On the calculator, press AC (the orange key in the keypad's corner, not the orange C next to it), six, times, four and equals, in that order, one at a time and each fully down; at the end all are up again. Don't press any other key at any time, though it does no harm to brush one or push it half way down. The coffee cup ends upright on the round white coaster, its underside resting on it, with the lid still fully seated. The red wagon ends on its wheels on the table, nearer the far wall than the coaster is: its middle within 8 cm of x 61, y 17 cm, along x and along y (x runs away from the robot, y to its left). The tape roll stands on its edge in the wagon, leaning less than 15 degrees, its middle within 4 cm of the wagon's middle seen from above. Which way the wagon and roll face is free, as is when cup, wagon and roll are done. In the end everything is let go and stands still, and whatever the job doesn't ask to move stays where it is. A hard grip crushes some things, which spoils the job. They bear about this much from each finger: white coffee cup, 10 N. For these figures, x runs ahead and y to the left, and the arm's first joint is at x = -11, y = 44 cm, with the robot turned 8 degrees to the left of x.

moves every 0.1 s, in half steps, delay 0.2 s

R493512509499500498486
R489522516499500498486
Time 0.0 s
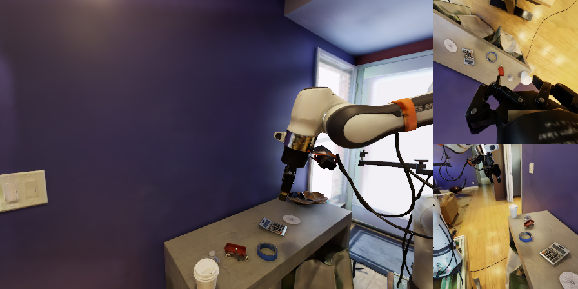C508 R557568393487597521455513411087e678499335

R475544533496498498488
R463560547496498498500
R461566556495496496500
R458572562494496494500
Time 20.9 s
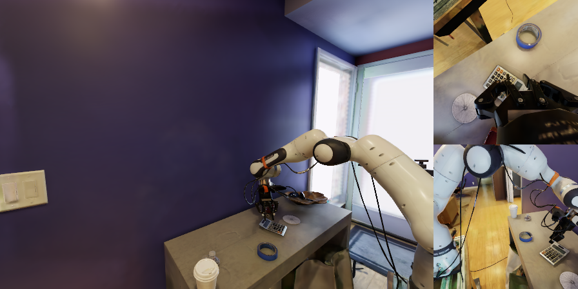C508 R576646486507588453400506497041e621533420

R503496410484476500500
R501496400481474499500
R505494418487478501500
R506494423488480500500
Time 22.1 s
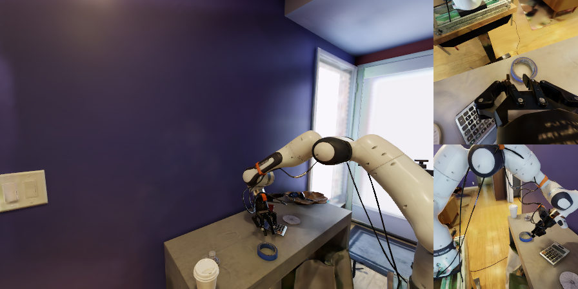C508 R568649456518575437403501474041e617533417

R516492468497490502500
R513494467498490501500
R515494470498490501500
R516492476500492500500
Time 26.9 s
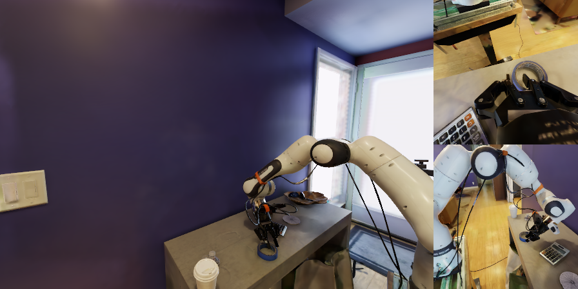C508 R570659447522573435405500469041e615535417

R510506485
R509502488
R507500489
R507498491
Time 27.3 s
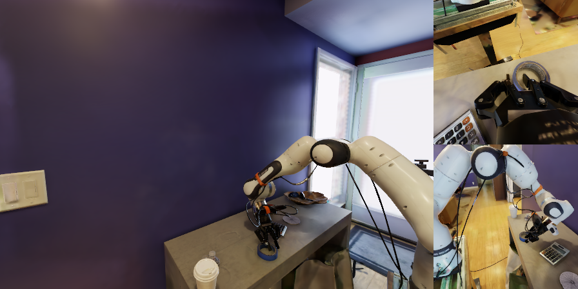C508 R571661446522573435405501469041e615535417

R507498491
R505498492
R505498492
R505494492503500501460
R505492492501500502460
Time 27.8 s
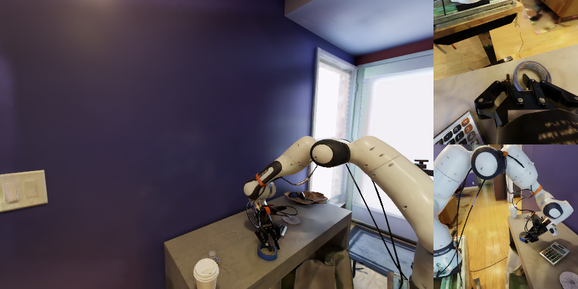C508 R571661446522573435405501468041e615535417

R502490496500500500460
R501494497500500500470
R499498498500500500480
R499502498500500500486
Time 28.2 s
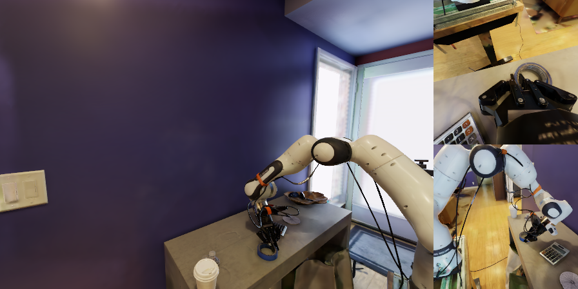C508 R572661445522573436405500468017e615533416

R498504501500500500486
R498502501500500500486
hold
hold
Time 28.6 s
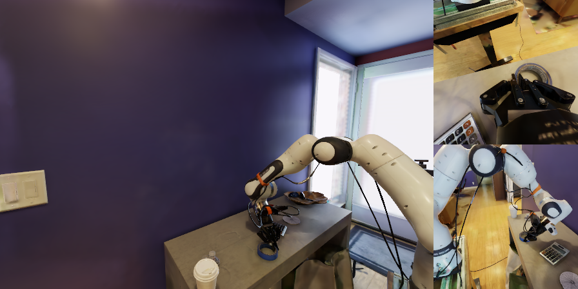C508 R572661445522573436405500468014e616532416

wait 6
R498486501
R497470502
R501432518505498504490
R507398531508496509490
R518400554515490514490
R533418571520486518490
R541446566520486518490
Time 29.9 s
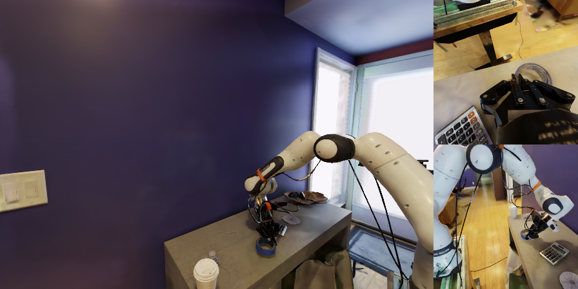C508 R571656447520576438405499468014e616530414

R543472570524484521490
R543486572525482523490
R537492559523484519490
R536490565524484521490
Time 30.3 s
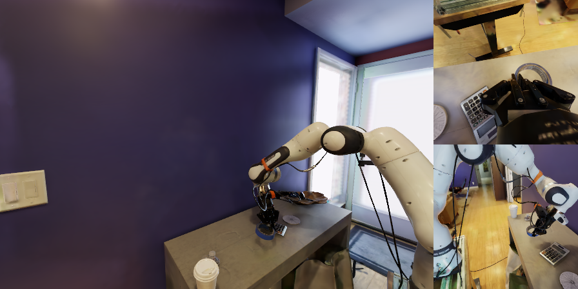C508 R573645461514585449409492460014e622522411

R536486569528482523490
R532488558523484519490
R536484562524484521490
R536484569528482523490
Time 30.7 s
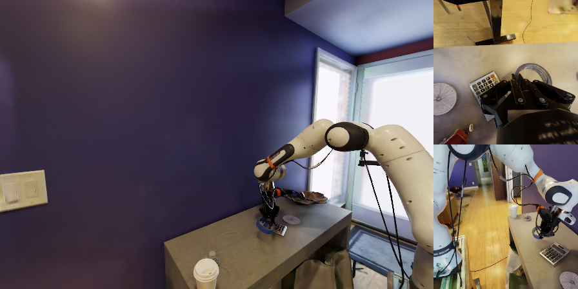C508 R576644472507592461413486452014e626519410

R530488554523486519490
R532486558524484521490
R528484563526484524490
R519486549520486523490
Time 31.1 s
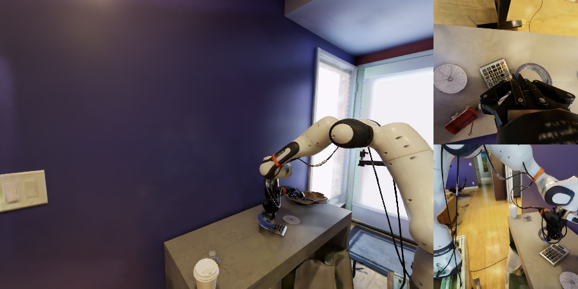C508 R579642484499597474419484444014e630516409

R521484552521486525490
R521484560525484527490
R516486546520486523490
R519486552521486525490
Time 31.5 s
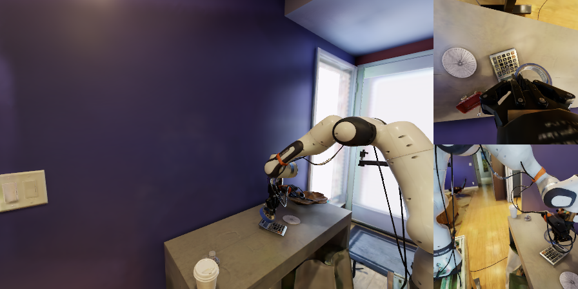C508 R583640495490599487425484435014e633515409

R518484562523484528490
R512486548521486525490
R517488557522486526490
R516488567525484527490
